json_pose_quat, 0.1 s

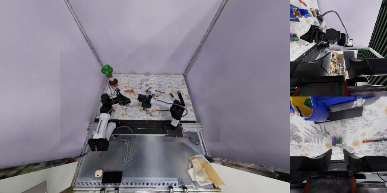R 210 -11 85, 40 1 -92, -16 -98 -9, 45. L 171 140 301, 36 -93 -4, -5 -6 100, 46. Camera -175 -4 972, 50 0 -87, 1 -100 0
{"right": {"position": [0.210, -0.011, 0.085], "rotation": [0.026, -0.975, 0.090, -0.201], "gripper": 0.045}, "left": {"position": [0.171, 0.140, 0.301], "rotation": [0.677, 0.712, 0.109, 0.150], "gripper": 0.046}}

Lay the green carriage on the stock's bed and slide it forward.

{"right": {"position": [0.217, -0.023, 0.070], "rotation": [-0.004, -0.968, 0.100, -0.229]}, "left": {"gripper": 0.045}}
